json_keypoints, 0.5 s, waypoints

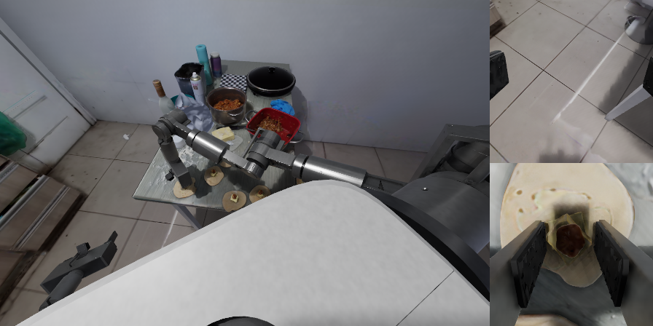R 505 52 34, -2 8 -100, 98 18 0, 33. L 436 431 -24, 76 0 -65, 0 -100 0, 94. Base. Head -27 55. Camera 55 -30 715, 51 -26 -82, -46 -89 0
{"right": {"points": [507.1, 42.3, 153.2, 479.1, 47.5, 33.6, 531.4, 56.9, 33.6]}, "left": {"points": [345.0, 431.1, 54.2, 435.8, 373.8, -23.9, 436.1, 487.4, -24.3]}, "base": [0.0, 0.0, 0.000], "head": [-0.478, 0.957]}

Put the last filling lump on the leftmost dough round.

{"right": {"points": [502.9, 39.6, 178.7, 474.6, 44.0, 59.2, 527.0, 53.4, 59.0]}}
